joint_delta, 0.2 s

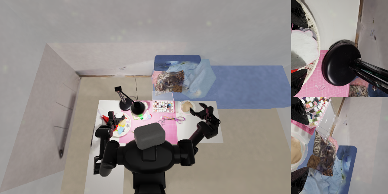R joints 3 -7 -46 -129 31 46 92, 385 -435 240, 76 33 -56, 40 -92 1, 92. L joints 26 20 15 -127 37 61 2, 353 296 22, 61 -16 -78, -5 -99 16, 91. Camera 80 8 1394, 32 0 -95, -2 -100 -1

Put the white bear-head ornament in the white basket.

L505509493498518492518499
